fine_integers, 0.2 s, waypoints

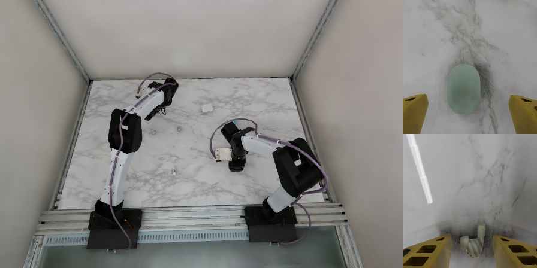R 225 -186 13, 1 -1 -100, 100 -8 1, 41. L 504 220 57, 32 59 -75, 88 -48 0, 75. Camera -147 -17 938, 50 -2 -87, -3 -100 1
22506,-18639,1338,22972,21236,93,4106,50350,22020,5714,-22666,-13464,-8602,7502

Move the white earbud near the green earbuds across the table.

22526,-18642,1355,22976,21229,105,4105,50354,22031,5723,-22659,-13460,-8610,7580
